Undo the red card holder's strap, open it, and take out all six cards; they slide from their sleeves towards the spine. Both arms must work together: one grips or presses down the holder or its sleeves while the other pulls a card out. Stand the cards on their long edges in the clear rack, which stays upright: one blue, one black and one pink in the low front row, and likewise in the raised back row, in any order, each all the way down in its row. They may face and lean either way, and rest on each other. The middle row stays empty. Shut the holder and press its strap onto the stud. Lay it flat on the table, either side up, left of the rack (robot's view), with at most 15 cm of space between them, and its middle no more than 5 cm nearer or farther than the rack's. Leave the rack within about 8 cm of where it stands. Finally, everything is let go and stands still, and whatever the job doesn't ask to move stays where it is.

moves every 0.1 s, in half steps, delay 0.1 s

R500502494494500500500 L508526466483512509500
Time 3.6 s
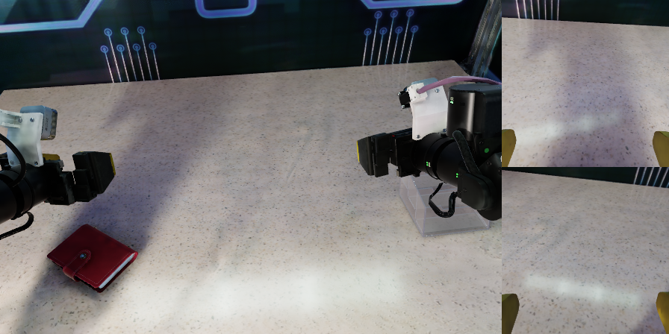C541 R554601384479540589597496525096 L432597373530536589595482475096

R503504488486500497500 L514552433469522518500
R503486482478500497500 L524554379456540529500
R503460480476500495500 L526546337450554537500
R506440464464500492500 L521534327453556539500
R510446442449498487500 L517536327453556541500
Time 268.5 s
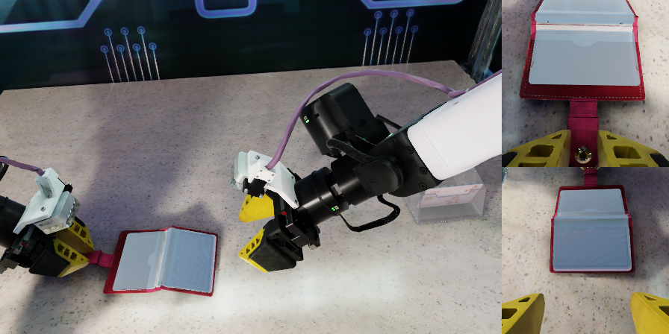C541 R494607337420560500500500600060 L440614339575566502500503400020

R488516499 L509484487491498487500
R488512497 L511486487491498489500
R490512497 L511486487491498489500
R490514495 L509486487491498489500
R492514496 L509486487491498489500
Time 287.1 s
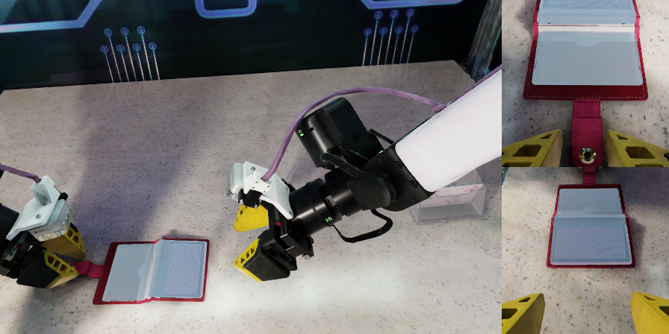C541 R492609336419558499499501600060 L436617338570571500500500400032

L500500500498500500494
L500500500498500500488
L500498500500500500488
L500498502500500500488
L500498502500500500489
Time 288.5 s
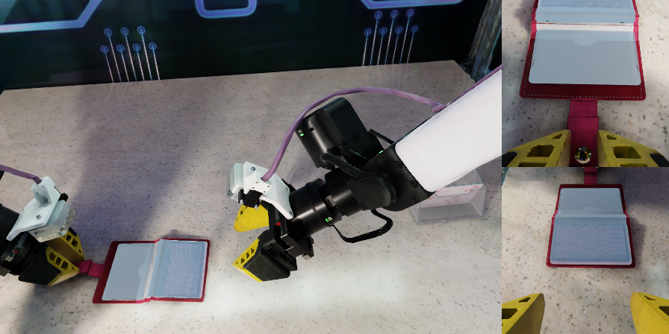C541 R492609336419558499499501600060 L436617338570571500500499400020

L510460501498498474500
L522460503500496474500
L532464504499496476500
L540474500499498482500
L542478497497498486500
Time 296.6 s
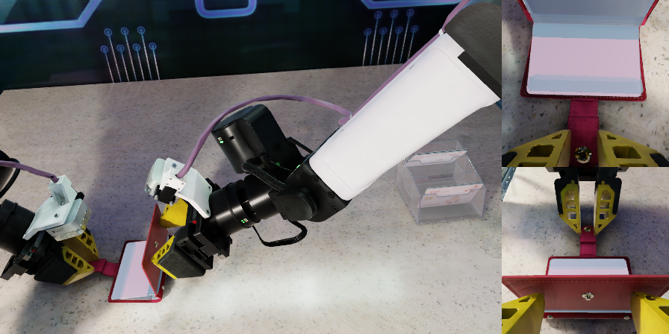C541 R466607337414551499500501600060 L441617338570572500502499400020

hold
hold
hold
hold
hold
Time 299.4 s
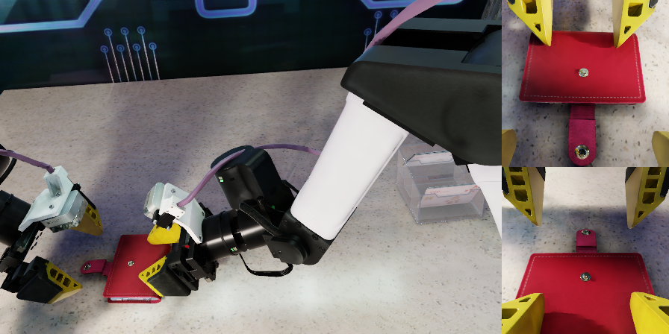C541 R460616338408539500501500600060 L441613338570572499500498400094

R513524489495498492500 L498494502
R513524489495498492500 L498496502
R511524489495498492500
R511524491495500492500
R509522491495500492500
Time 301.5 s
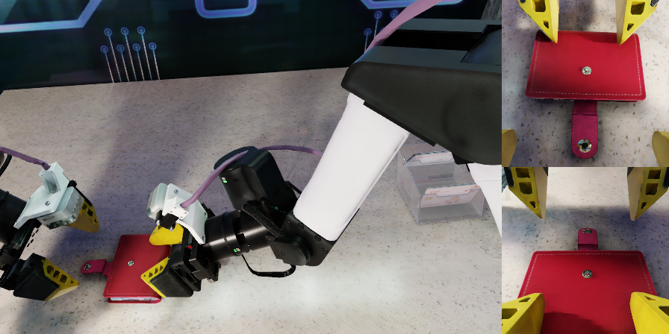C541 R460616337408538500500500600060 L440612338570572500501499400095

R508518495495500492500 L498534500500506500460
R508518495494500494500 L500528502502504500460
R508518495495500492500 L500524502502504500476
R506518492495500492500 L500524502502504500485
R506518492494500494500 L500524500
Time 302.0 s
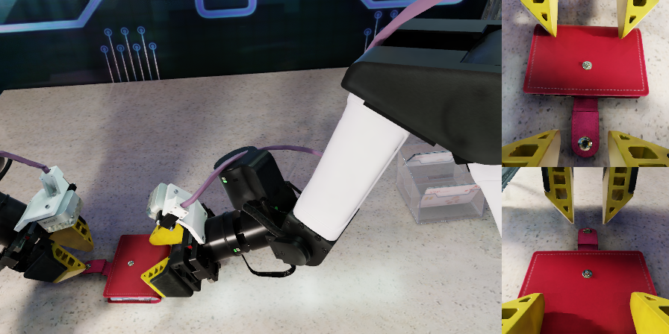C541 R460616337408538500500500600060 L440614338570571500501498400032

R508520495495500492500 L500524500
R508520495495500492500 L500520498
R506518494494500494500 L500512498
R508520493495500492500 L500506496
R508520495495500492500 L502504494
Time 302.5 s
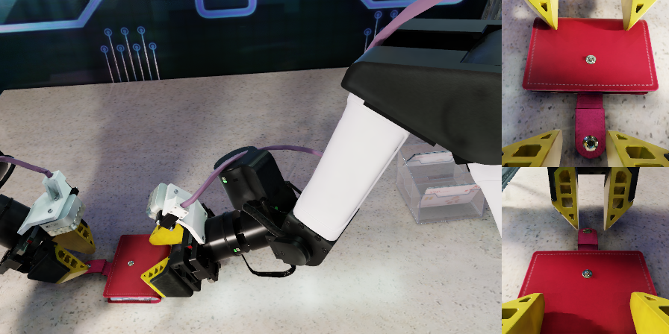C541 R460616337408538500500500600060 L439616339570571500499500400032

R508520495495500492500 L502504492
R508520495495500492500 L502504492
R508520493495500492500 L500502494
R508520493495500492500
R508520493495500492500
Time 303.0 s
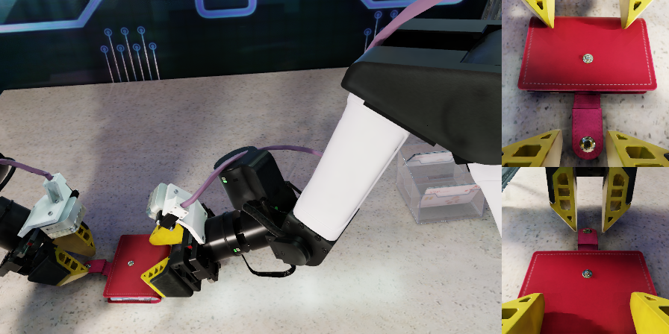C541 R460616337408538500500500600060 L440617338570571499499500400032

R508518495494500494500 L500500498498500502495
R508518495494500494500 L500500498500500502495
R506518494494500494500 L500500498500500500495
R506518494494500494500 L502498498500500500495
R506518494494500494500 L502498500500500500495
R506518494494500494500 L502498500500500500495
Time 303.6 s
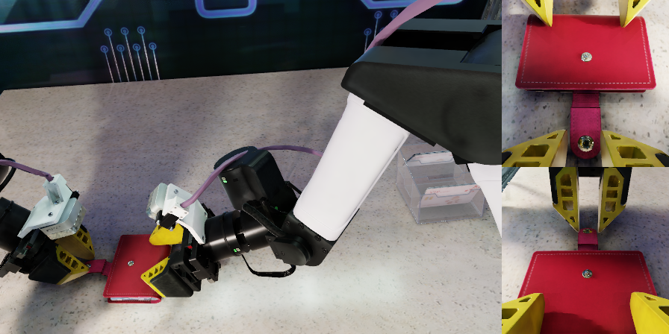C541 R460616337408538500500500600060 L440617338570572499499499400023

R506518492494500494500 L502498502500500500495
R506518492495500492500 L500498502500500500495
R506518492495500492500 L500498504502500500495
R506518494494500494500 L500498504502500500495
R508520495495500492500 L500498504502500500495
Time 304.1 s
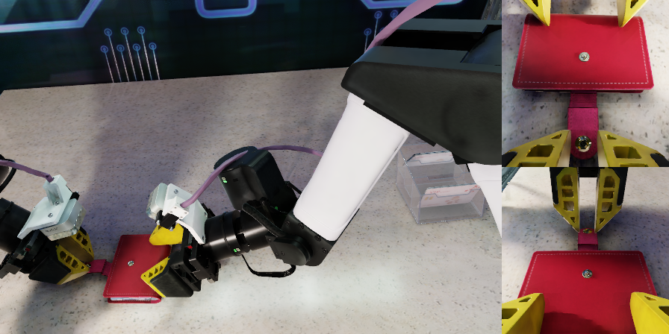C541 R460616337408538500500500600060 L440617338570572498499499400020

R508520495495500492500 L500498504502500500509
R508520495495500492500 L500498504
R508520495495500492500 L500498504
R508520493495500492500 L500498504
R508520493495500492500 L500498504
R508520493495500492500 L500498504
R508518495494500494500 L500498504
R508518495494500494500 L500498504
R506518494494500494500 L500498504
R506518494494500494500 L500498504
R506518494494500494500 L500498504
R506518494494500494500 L500498504
R506518492494500494500 L500498504
R506518492495500492500 L500492500500500500500
R506518492495500492500 L500486498498498500500
R506518494494500494500 L504476498
R508520495495500492500 L508466498
R508520495495500492500 L516456501
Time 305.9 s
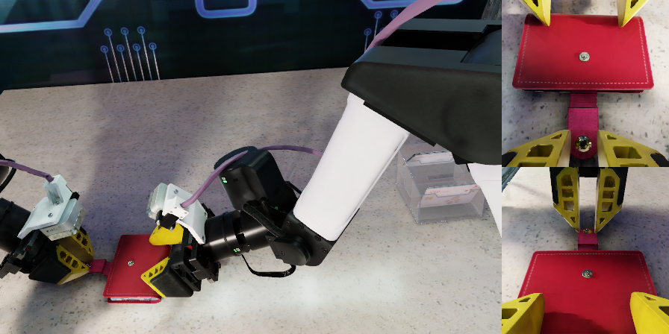C541 R460616337408538500500500600060 L440617338569572498499499400020

R508520495495500492500 L524450501498496498500
R508520497495502492500 L536450504498496496500
R508522497495502492500 L546448505498494492500
R506522496495504490500 L558452506499494486500
R506522496495504490500 L568454506501496480500
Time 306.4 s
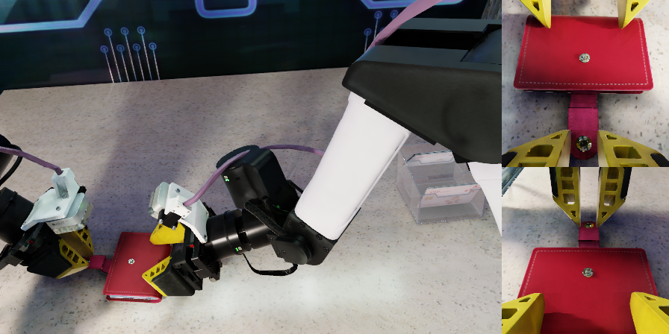C541 R461615337407537499499500600060 L440614338561579499500498400020

R506522496495504490500 L578458507501498476500
R506522496495504490500 L588462507504498470500
R504520496495504492500 L588470505506500468500
R504520496495504492500 L578484503504500472500
R504520498495504492500 L566500500503500476500
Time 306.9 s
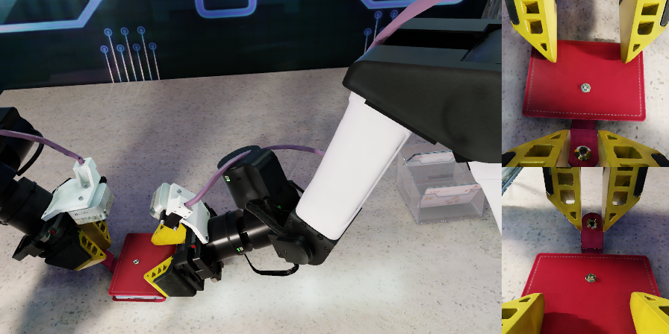C541 R461616337407538499499500600060 L448611338562578500501499400021

R502520498495504492500 L558514498501502480500
R502520498495504492500 L540520496501502486500
R502520496495504492500 L528522494499500490500
R502520498495504492500 L520522493498500492500
R504520498495504492500 L517520491496502494500
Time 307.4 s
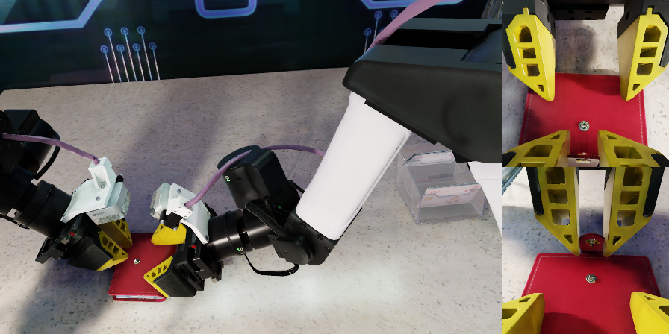C541 R461616337407538499499500600060 L455611338568573500501500400021

R502518498497504492500 L514520493
R502518498495504492500 L512518493
R502520498495504492500 L512518493
R502518498497504492500 L512518493
R502518498495504492500 L510518493
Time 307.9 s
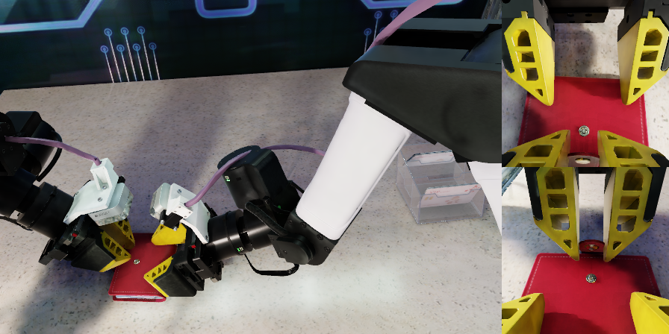C541 R461616337407538499499500600060 L455611338569573500500500400021

R502520498495504492500 L508516493
R502518498495504492500 L506516492
R502520498495504492500 L504514492
R502520496495504492500 L504514492
R502518498495504492500 L502512492
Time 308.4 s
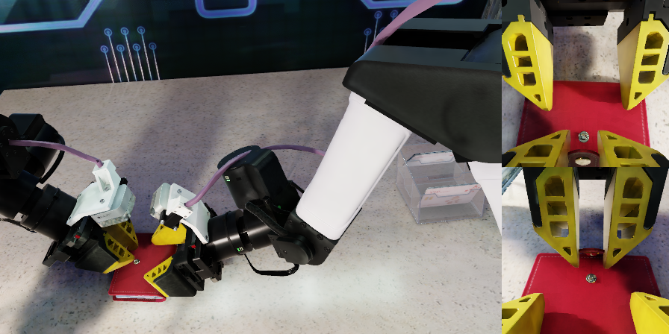C541 R461616337407538499499500600060 L457612338570571500499500400021

R502518498495504492500 L500512494
R502520498495504492500 L498510494
R502518496497504492500 L496508494
R502518498495504492500 L496506494
R502518498495504492500 L494506494
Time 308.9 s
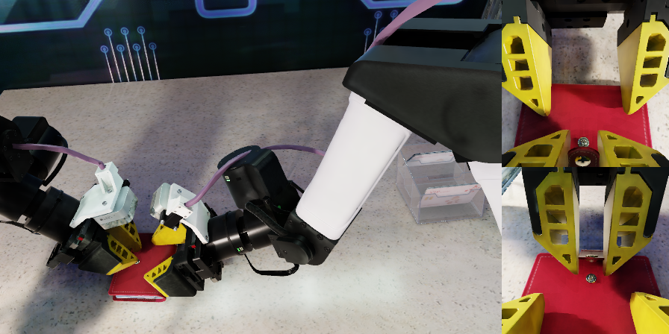C541 R461616337407538499499500600060 L457613338571571499499500400021

R502520498495504492500 L494504496
R502518498495504492500 L494504496
R502518498495504492500 L494504496
R502518498497504492500 L494504496
R502518498495504492500 L494504496
R502520498495504492500 L494504496
R502520496495504492500 L494504496
R502518496497504492500 L494504496
R502518498497504492500 L496504496
R502518498495504492500 L496504496
R502518498495504492500 L496502496498498504519
R502520498495504492500 L496502496498498502519
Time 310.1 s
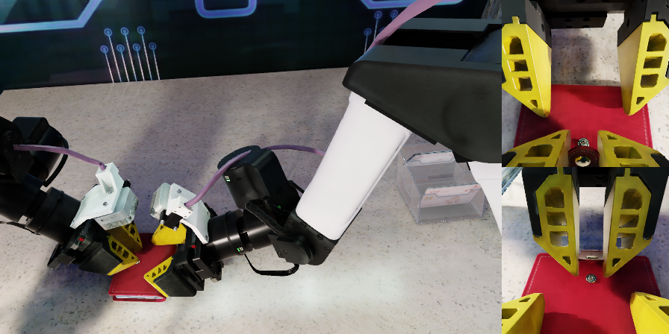C541 R461616337407538499499500600060 L457613338570572499499500400024

R502520496495504492500 L502496498500500498511
R502518498495504492500 L508488504502500494500
R502518498495504492500 L508488504502502494500
R502520498495504492500 L508488504502500494500
R502518498497504492500 L506488502502500494500
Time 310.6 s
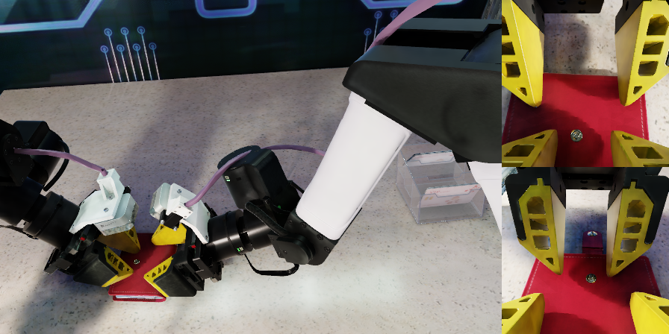C541 R461616337407538499499501600060 L456615337568574498500498400039

R502518498497504492500 L506490500502502494500
R502518498495504492500 L500484498500502494500
R502520498495504492500 L496480496498504494500
R502518498497504492500 L486470497498504494516
R502520496495504492500 L476458503502504494516
R502520498495504492500 L475456516508502495513
R502520498495504492500 L480456525512502495505
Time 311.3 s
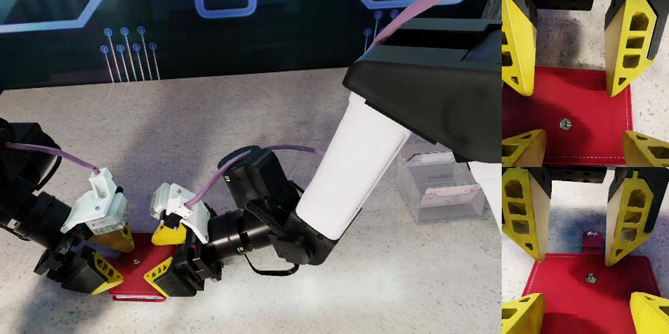C541 R461616337407538499499501600060 L453613335568573495500493400056

R502518498497504492500 L491464519514502495500
R502518498497504492500 L497470518514504495500
R502520498495504492500 L499472516512504495500
R502518498495504492500 L501474516512502495500
R502518498495504492500 L501474518512502495500
